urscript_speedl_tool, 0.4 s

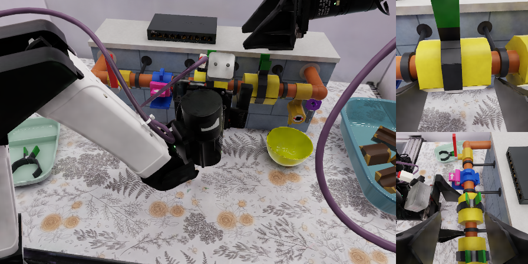R 98 194 461, -97 22 7, 8 2 100, 63. L 44 344 471, 12 -6 99, 99 0 -12, 91. Camera 519, 3 69 72, 100 -4 0

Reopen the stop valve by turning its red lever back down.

speedl(in_tool([0.000, 0.000, 0.000, 0.00, 0.00, 0.00]), a=5) # right
rq_move(80) # right
speedl(in_tool([-0.042, -0.002, -0.058, -0.07, 0.00, 0.00]), a=5) # left
rq_move(0) # left
